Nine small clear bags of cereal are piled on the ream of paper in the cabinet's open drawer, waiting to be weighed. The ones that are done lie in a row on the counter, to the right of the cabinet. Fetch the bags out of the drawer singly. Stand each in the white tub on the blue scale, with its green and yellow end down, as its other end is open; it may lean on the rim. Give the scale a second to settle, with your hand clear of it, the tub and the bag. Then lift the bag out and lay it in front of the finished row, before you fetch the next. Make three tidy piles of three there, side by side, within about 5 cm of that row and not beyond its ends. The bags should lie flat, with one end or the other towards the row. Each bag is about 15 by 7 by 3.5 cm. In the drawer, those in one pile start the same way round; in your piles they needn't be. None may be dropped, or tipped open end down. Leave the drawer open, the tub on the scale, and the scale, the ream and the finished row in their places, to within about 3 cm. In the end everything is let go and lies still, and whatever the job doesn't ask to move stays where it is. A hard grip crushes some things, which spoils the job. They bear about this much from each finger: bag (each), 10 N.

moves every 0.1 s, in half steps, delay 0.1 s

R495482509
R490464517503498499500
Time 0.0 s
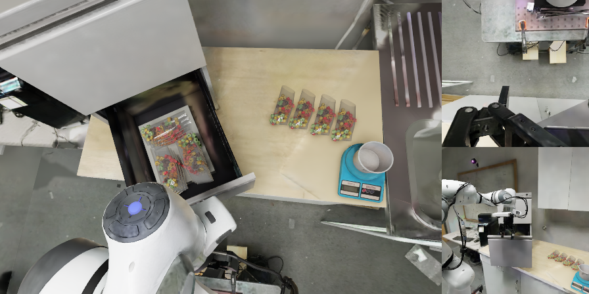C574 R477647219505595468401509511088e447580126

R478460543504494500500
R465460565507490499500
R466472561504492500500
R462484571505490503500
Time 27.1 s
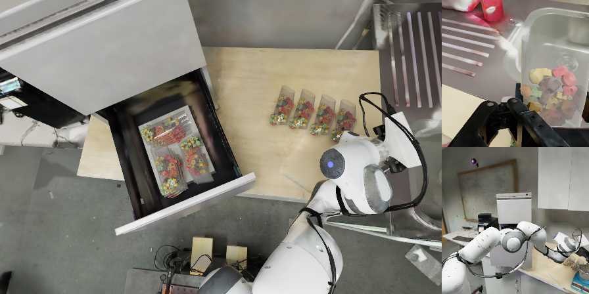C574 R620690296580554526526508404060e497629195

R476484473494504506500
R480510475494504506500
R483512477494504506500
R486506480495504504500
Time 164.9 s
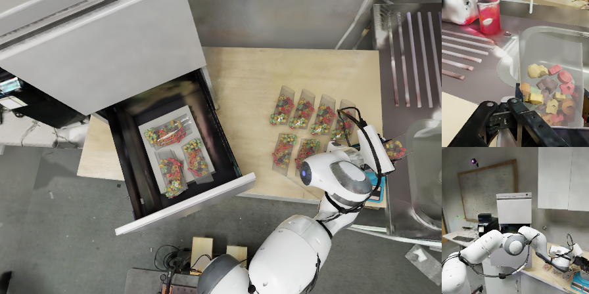C574 R620709294590536525526502404060e497638199

R497490498
R495480497
R490450497
R489420496
R483382493
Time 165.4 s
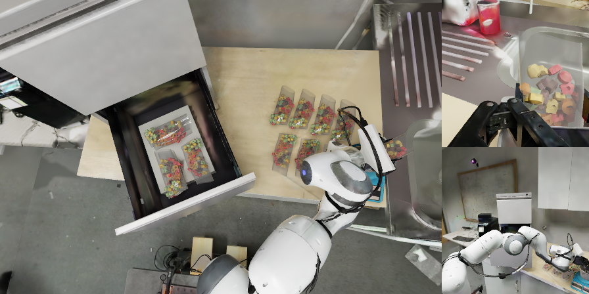C574 R620705295590535525526502404060e497636199

R477358487
R476392482
R475438479
R478482478
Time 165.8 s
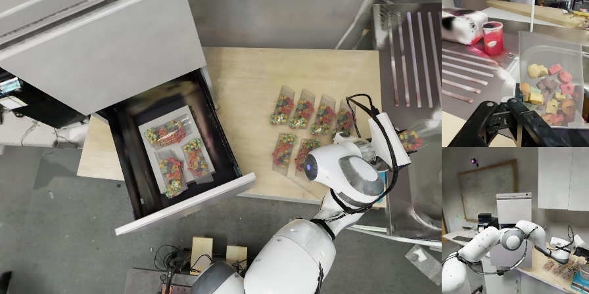C574 R620686296591533526526502404060e495629197

R480506479
R483510481
R486504485
R489498487
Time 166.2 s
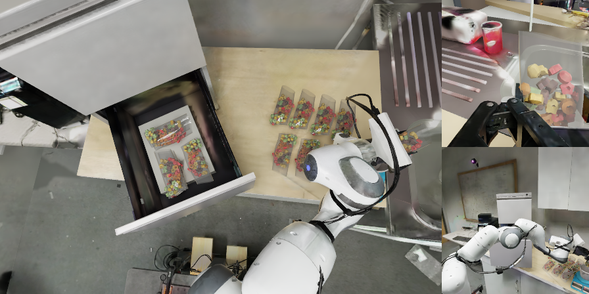C574 R619688295590535525526502404060e494626196

R492494491
R495494493
R498498495
hold
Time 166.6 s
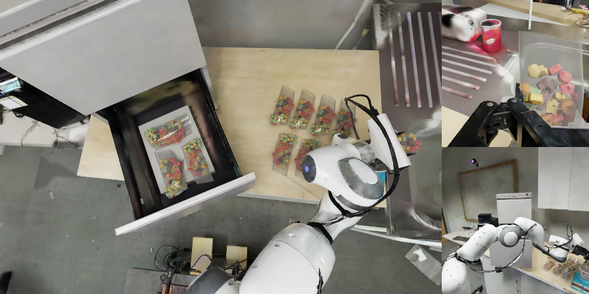C574 R617687294590536525526502403060e493624196

R503502499
R504502500
R503500502
R505500503
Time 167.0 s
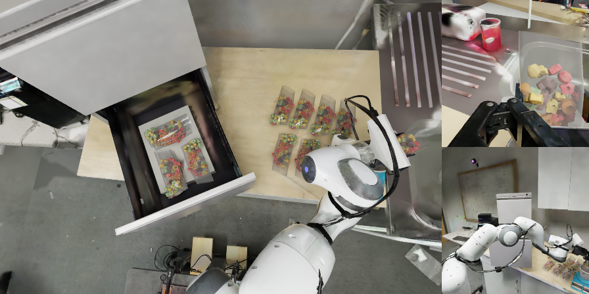C574 R617687293590536524526502403060e493624196

R503500502
R503500502
R503500502
R503500502
R503500504
R503500504
R503500504
R503500504
R503500504
R503500504
R498466503503500502500
R494432503506502506500
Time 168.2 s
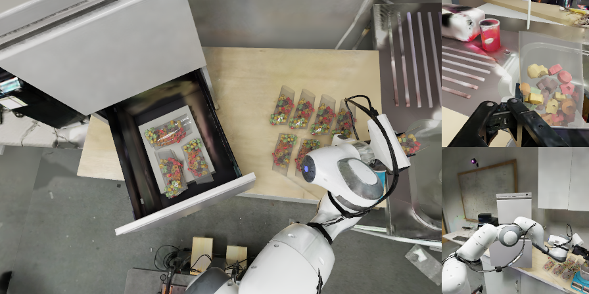C574 R617687294590536524525502403060e493623195

R476414502513506517500
R456406501521510528500
R440428496526514535500
R428456489526516540500
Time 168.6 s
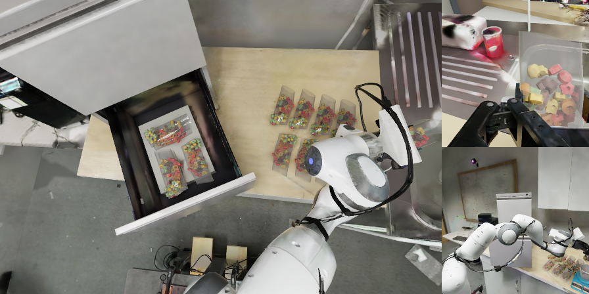C574 R615674296588541524520514403060e491619193

R424482485526518544500
R419498484526520544500
R422504484524522543500
R421504485524522543500
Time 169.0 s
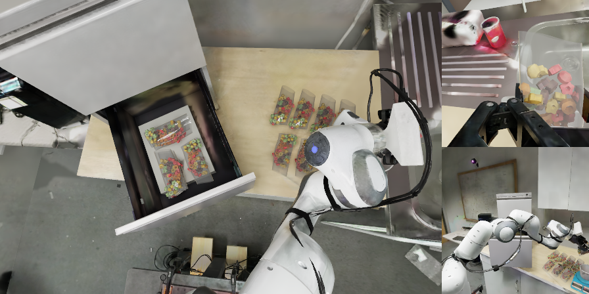C574 R607672297581555522504532405060e490613190

R423504486524524543500
R425504486523524541500
R427506487523526541500
R427508487523528541500
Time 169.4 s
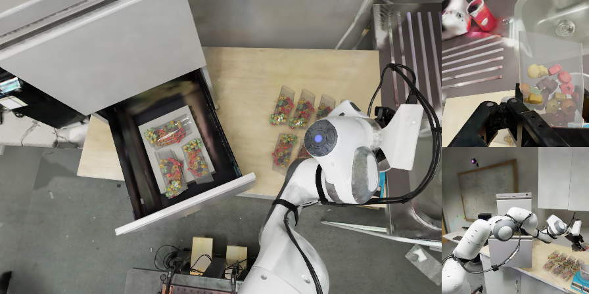C574 R598673297571568520484542411060e488610188

R429510488523532541500
R428510489522534538500
R430510490522534538500
R433510492522536538500
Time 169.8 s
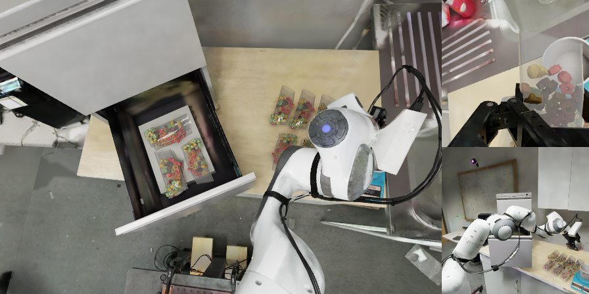C574 R589677298559579517462546420060e487609188

R435510493521538537500
R439508493519538536500
R440508496518540538500
R443506500516540537500
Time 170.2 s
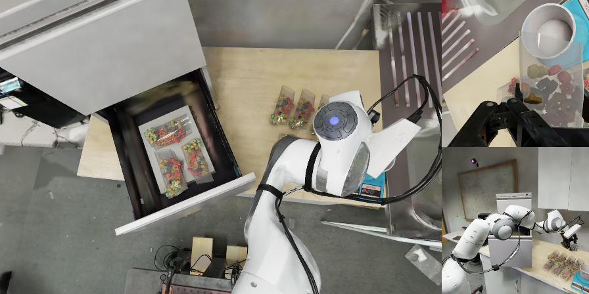C574 R580680298546588515439543434060e487608188

R444506501514540536500
R447508505514542536500
R449514508513542535500
R451518509513542535500
